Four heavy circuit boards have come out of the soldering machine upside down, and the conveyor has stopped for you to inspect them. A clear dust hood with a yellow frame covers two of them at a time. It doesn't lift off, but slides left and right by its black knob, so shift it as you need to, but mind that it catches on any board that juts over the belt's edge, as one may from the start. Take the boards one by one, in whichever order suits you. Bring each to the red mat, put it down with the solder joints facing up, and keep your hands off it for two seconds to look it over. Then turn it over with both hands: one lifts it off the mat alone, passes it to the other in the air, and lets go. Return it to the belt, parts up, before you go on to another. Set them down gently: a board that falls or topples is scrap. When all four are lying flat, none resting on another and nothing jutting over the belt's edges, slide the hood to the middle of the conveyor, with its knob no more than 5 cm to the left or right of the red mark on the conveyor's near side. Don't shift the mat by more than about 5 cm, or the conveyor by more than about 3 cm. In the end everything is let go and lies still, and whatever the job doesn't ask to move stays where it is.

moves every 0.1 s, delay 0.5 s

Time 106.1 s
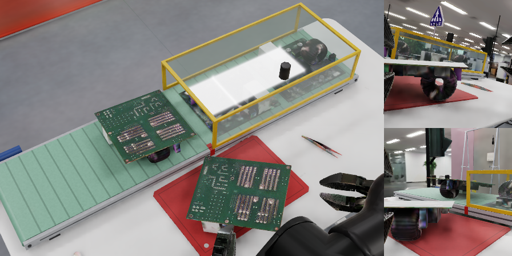C549 R570758424405515529515599496044e701697407 L523767406530503595519598491033e492701288

R494506498500499500500 L497483495494502489509
R495505498 L495483497495501491507
R497503500e498504493 L499490497497501494500
Re500502493 L500492497497501495507
R501501501 L498492497497501495506
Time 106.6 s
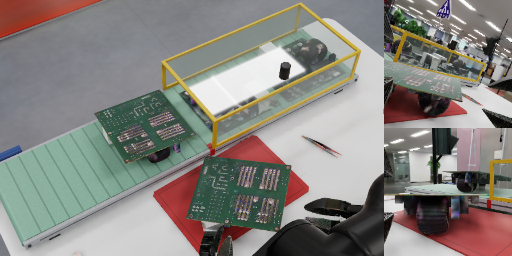C549 R562764413405515527515599496044e695707400 L519758401532506594536591482044e485689287

L499492498497501495500
L499493498497501496500
L499492498498501496500
L499493498498501496500
L499494498498501496500
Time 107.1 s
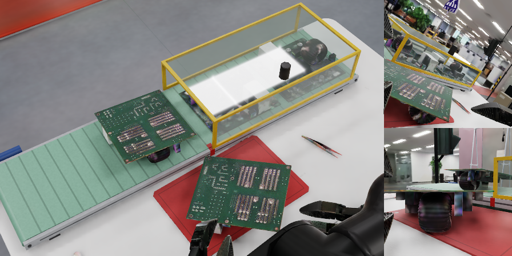C549 R560765413405515526514599496044e694709398 L517752400534509594549584475055e480681289

L500496499
hold
hold
hold
hold
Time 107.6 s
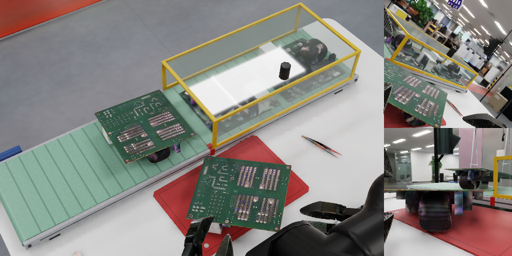C549 R560766412405515526515599496044e694709398 L516748399536510593555578471058e478676290

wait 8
R495501502 L501498505499500498505
R491503504 L503497510497500495505
R481504507 L505492521496500491511
R473506510500499500500 L508489529495501488509
R468504510 L508487533495501487513
R467504510 L508487534495501487509
R467504509 L509487534494501488513
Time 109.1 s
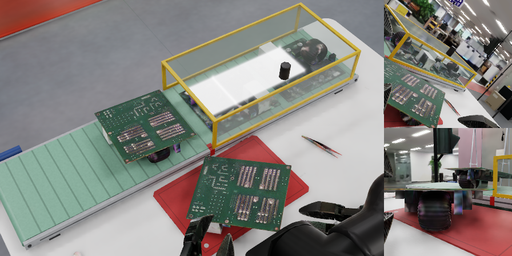C549 R559766413405515526515599496044e693711398 L517748400537511592557575468060e478676291

R468504509 L509487534494500487510
R472504508 L510487533495500487513
R475503506 L510489532494501488509
R483503504 L507491525496501491509
R489502502 L504492518498500494505
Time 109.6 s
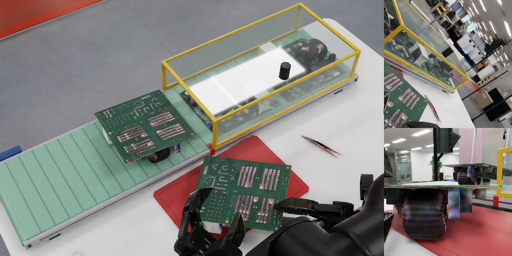C549 R544769417404515525515599496044e683719398 L521743415541514590572556458076e481685291

R496502501500500500460 L502498508499500497500
R498500500500500500460 L501498503
R499500499500499500466
R499499499500499500477
R499499500500500500477
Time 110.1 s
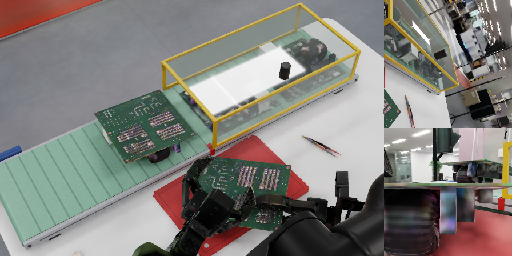C549 R533770421404515526514599497044e673724398 L525738429545514588581535453092e483694295

R499499500500500500477
R499496499
R499493500
R502486501
R504480503501501502490
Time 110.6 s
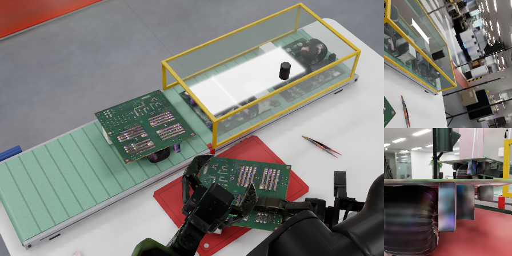C549 R532771421404515525515599496024e673725399 L525738430546513588581534453093e483696296

R514477511502506504490e514495489
R522474518502509506490e518493485
R517479515502506505490
R517481514503506505490
R523479517503509507490
R525481519503509506490
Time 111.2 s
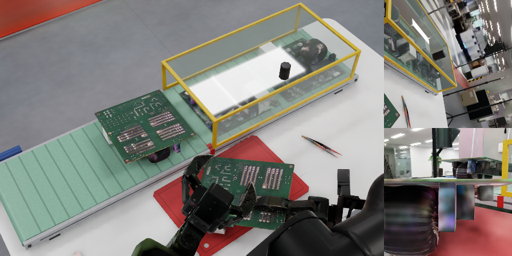C549 R535769421405517527517598495024e675723398 L525738430546514588581534453093e483696296

R526482518503509505490
R527479519504509506490
R526480518504509506490
R522482516503507506490e510494489
R517483512503506505490
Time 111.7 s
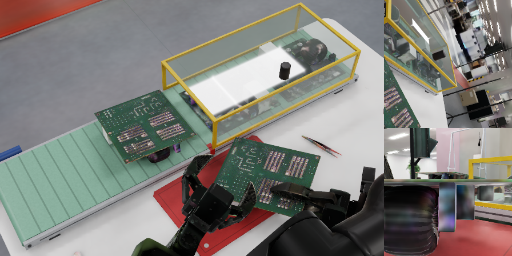C549 R547765428409512540512599495024e683720393 L525738430545514588581534453093e483696296

R514484512503505504490
R510484510503504504490
R508484509503503504490
R507485508503503504490
R505485507503503504490
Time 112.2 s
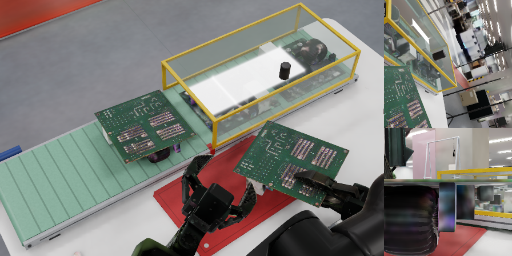C549 R560761436415507553506600496024e689716389 L525738430545514588581534453093e483696296

R504485507503502504490
R504485507503502504490
R505485507504502503490
R503485506503502503490
R500486504503501503490
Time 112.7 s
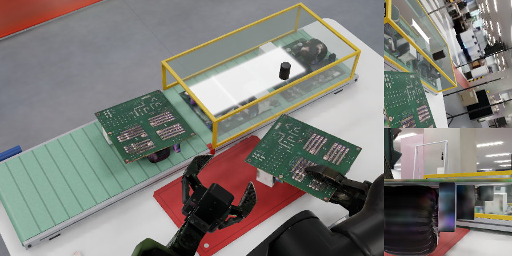C549 R566760439419505558504600497024e691715387 L525738430545514588581534453093e483696296

R499486503503500503490
R499486503503500503490
R498487503503500503490
R498486503503500503490
R498491503502500502490
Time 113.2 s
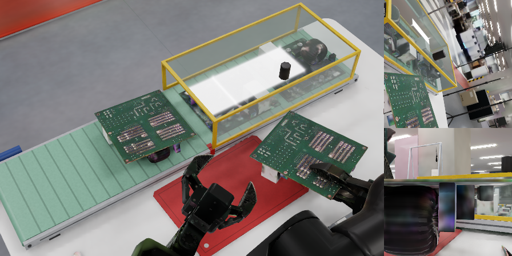C549 R569760440421504561503600497024e692714386 L525738430545514588581534453093e483696296

R499494502
R499497501
R499498500
hold
hold
hold
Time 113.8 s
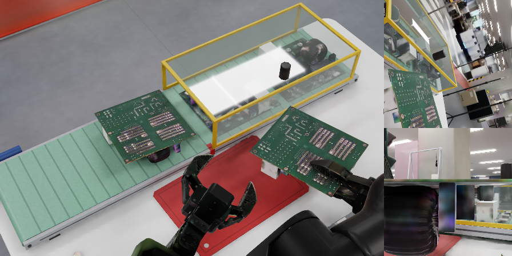C549 R568757441421501561501600499024e692714386 L525738430545514588581534453093e483696296

R500499500505500496490
R500499500510500493490
R501503500516500487490
R502506500521501482490
R502505501527501478490
R502505501531501475490
R503505502535501473490
R504505503538502471490
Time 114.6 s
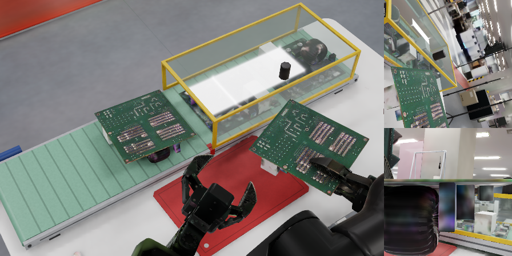C549 R568755441420499560508599511024e691714386 L525738430545514588581534453093e483696296

R505504506539502471490e501499499
R505502508538502471490e504496500
R508501509538504472490
R507498507539503473490
R505496506538502473490
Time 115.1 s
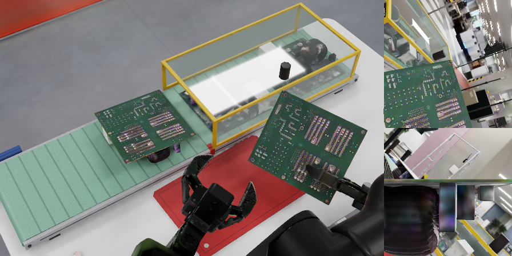C549 R567756440419500559546564562024e689716388 L525738430545514588581534453093e483696296

R505495506538502473490
R504492505538502474490
R503491503538502474490
R503492501536502476490
R501493499533501478490
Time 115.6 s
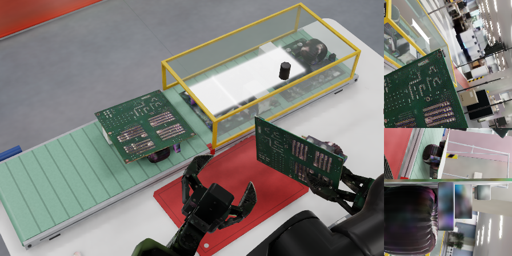C549 R567758440419501559557476579024e691714389 L525738430545514588581534453093e483696296

R500494499528501482490
R500493498524500486490e496506493
R500494498519500490490e497504493
R502498499514501492490
R500500503507501497490
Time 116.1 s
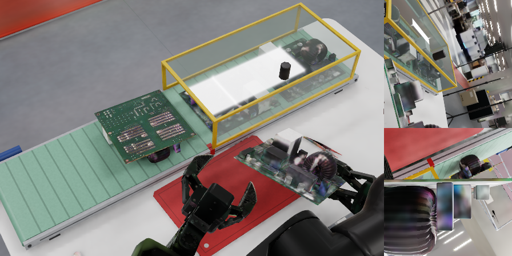C549 R568758442420503560523409535024e694712391 L525738430545514588581534453093e483696296

R496499507
R493501515502502502490 L507502500497500500500
R491502521502503502490 L513504500494501501500
R493501518502502503490 L526503499490503501500
R496499513502501503490 L534505499487503502500
